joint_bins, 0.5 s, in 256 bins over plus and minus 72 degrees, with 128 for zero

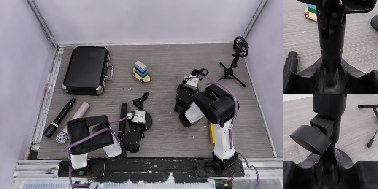R joints 31 118 33 80 56 4, 409 -215 74, 91 -41 -5, -41 -91 0, 18. L joints -73 107 21 83 -61 -4, 239 38 95, 98 -19 -5, -19 -98 0, 24. Camera -159 12 964, 49 2 -87, 0 -100 -3

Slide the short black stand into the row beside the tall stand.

124 125 131 133 123 127 0 127 123 129 130 127 127 0
